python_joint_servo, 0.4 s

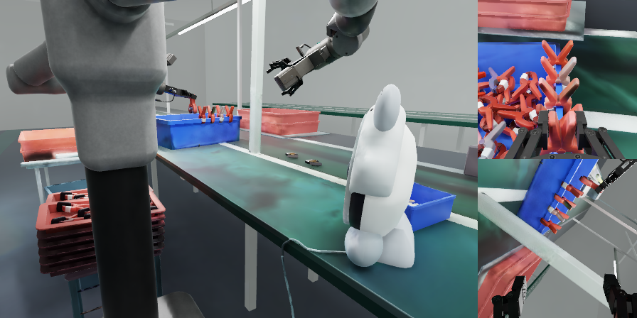R joints 96 39 -104 -79 -54 -46 -33, 459 21 272, -7 94 -35, -53 26 81, 71. L joints 59 39 -53 -128 -60 16 2, 374 497 221, 95 15 -26, 15 -99 -3, 24. Camera -93 -682 242, 50 84 -23, 86 -51 0
right.servo_j([1.671, 0.681, -1.812, -1.386, -0.945, -0.803, -0.583])
right.gripper.move(0.071)
left.servo_j([1.037, 0.673, -0.925, -2.226, -1.056, 0.283, 0.027])
left.gripper.move(0.024)

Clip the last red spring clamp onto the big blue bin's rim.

right.gripper.move(0.072)
left.servo_j([1.025, 0.673, -0.799, -2.157, -0.983, 0.179, 0.024])
left.gripper.move(0.000)
